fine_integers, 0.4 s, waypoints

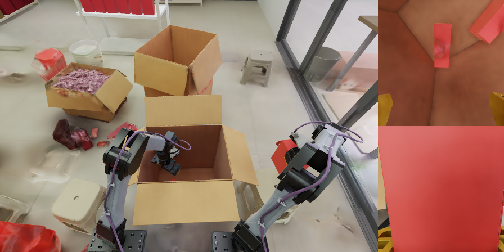R 316 -512 85, 22 4 -97, 15 -99 -1, 57. L 349 87 -75, 3 0 -100, -50 -87 -1, 93. Camera -104 -51 815, 64 2 -77, 2 -100 -1
31606,-51231,8518,-30867,-2390,-3502,5662,34856,8714,-7535,-30292,8029,-465,9300

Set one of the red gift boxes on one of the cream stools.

31078,-55643,5008,-30578,-3442,-3998,5135,33270,9291,-15829,-30483,7397,-87,9300
